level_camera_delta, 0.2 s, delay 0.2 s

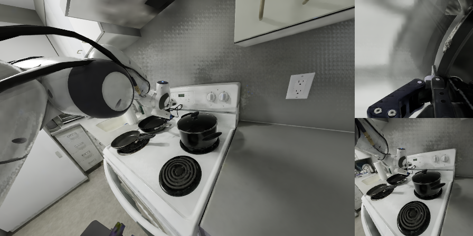R -168 354 739, -20 92 33, -90 -31 31, 4. Camera 401, -9 41 91, 98 21 0

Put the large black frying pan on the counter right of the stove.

R487416485501500501496
